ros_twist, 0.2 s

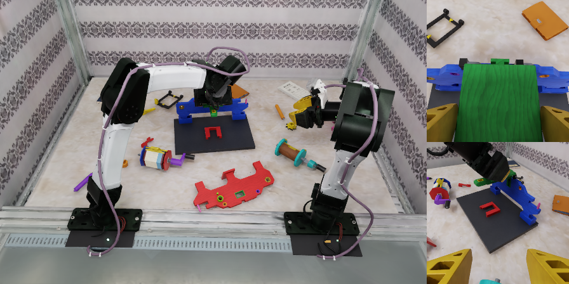R 275 -243 190, 40 87 -30, 91 -42 0, 44. L 387 11 148, 70 9 -71, 13 -99 0, 66. Camera -534 -14 820, 73 2 -69, 2 -100 0

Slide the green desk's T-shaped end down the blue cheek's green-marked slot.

right_twist: {linear: {x: 0.000, y: 0.000, z: 0.000}, angular: {x: 0.00, y: 0.00, z: 0.00}}
right_gripper: {position: 0.044}
left_twist: {linear: {x: -0.001, y: 0.000, z: -0.020}, angular: {x: 0.00, y: 0.00, z: 0.00}}
left_gripper: {position: 0.025}
